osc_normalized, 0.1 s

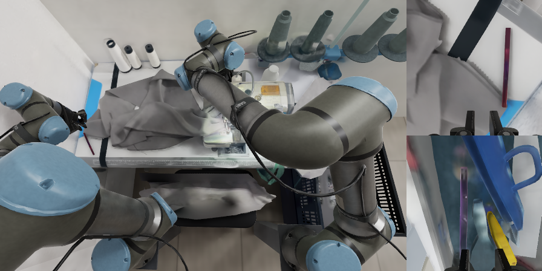R 668 -67 221, -6 -34 -94, 99 -16 0, 28. L 449 567 264, 6 4 -100, -54 84 0, 17. Camera 146 7 1041, 32 6 -95, 1 -100 -6

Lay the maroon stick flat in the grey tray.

[0.045, -0.046, 0.062, 0.016, -0.002, 0.000, 0.36, 0.000, 0.000, 0.000, 0.000, 0.000, 0.000, 0.60]
